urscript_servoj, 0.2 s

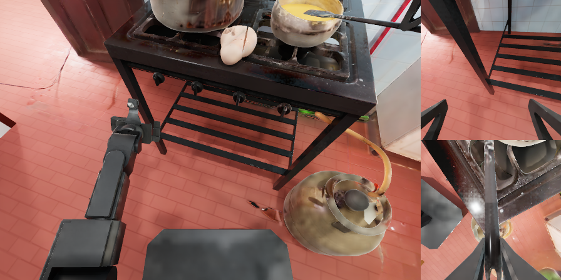R joints -94 58 89 -76 -94 23 86, 611 -368 159, 11 12 -99, 66 -75 -2, 18. L joints 5 -9 -1 85 -1 -1 -33, 599 270 -165, 83 8 -55, -2 -98 -18, 99. Torso joints 120. Base. Camera 216 28 360, 51 0 -86, 0 -100 0
servoj([-1.6443, 1.0130, 1.5596, -1.3334, -1.6447, 0.3938, 1.5047]) # right
rq_move(209) # right
servoj([0.0811, -0.1586, -0.0139, 1.4870, -0.0177, -0.0175, -0.5844]) # left
rq_move(3) # left
set_torso([0.120])
set_base([0.000, 0.000, 0.0000])

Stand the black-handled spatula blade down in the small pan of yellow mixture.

servoj([-1.6806, 0.9538, 1.5908, -1.3368, -1.6462, 0.2371, 1.5538]) # right
rq_move(255) # right
set_base([0.000, 0.000, 0.0004])
